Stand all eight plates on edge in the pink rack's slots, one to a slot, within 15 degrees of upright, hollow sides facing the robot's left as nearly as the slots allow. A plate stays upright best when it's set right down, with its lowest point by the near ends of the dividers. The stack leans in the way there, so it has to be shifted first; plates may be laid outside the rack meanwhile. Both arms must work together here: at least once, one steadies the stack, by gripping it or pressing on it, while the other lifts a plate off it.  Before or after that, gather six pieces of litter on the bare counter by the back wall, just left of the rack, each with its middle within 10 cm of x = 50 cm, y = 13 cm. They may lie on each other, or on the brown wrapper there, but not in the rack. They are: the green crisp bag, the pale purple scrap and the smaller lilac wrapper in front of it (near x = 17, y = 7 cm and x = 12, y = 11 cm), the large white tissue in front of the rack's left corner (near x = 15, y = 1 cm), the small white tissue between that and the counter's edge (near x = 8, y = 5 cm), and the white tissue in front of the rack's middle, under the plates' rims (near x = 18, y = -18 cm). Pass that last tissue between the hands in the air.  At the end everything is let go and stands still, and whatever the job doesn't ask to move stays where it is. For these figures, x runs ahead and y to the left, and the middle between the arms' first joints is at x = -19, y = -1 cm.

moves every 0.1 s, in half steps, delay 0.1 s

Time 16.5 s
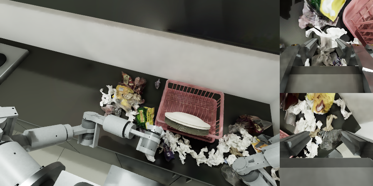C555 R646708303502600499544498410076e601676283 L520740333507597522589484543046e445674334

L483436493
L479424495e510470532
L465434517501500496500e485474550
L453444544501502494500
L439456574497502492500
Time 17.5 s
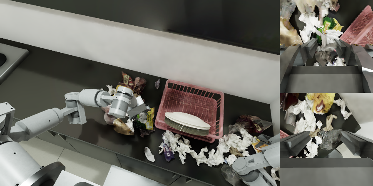C555 R646708303502600499544498410076e601676283 L503717362520596519588474540044e422668356

L539502633496502489505
L541502633498500488505e499476520
L542508625498500488500e510480512
L542516615497500490505
L541536591499500494505
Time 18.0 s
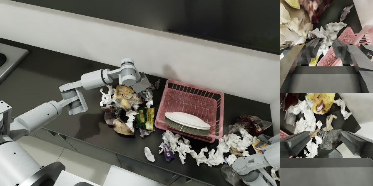C555 R646708303502600499544498410076e601676283 L513719397530594516586466539034e419661363

L539554566499500496500
L532560543498500498505
L526562530500500500505
L520550517
L511540508500500500505
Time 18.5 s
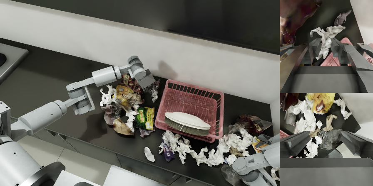C555 R646708303502600499544498410076e601676283 L522734412533593515585464539025e427658362

L506520503500500500505
hold
L500500500500500500505
hold
hold
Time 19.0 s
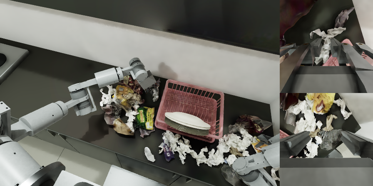C555 R646708303502600499544498410076e601676283 L523737413533593515584463539022e430658361

hold
hold
hold
L498500500500500500525
L500500500500500500525
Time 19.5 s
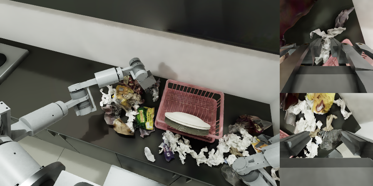C555 R646708303502600499544498410076e601676283 L524737413533593515584463539025e430658361

L500500500500500500518
hold
hold
hold
hold
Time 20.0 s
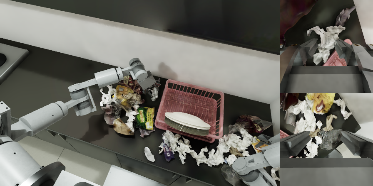C555 R646708303502600499544498410076e601676283 L523737413533593515585464539046e429658361

L492480497
L485458492
L477444480
L470438469499500504500
L463454434497500510500
